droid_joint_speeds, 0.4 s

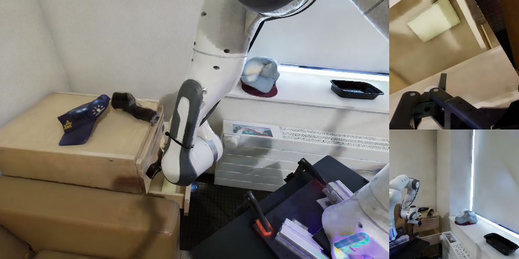R joints 17 60 8 -122 6 202 -11, 510 243 -111, 30 19 -93, -39 92 6, 89. Camera 61 409 485, 63 -45 -63, -53 -84 6

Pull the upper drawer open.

[0.06, 0.00, -0.03, 0.01, -0.06, 0.03, -0.09, 0.00]
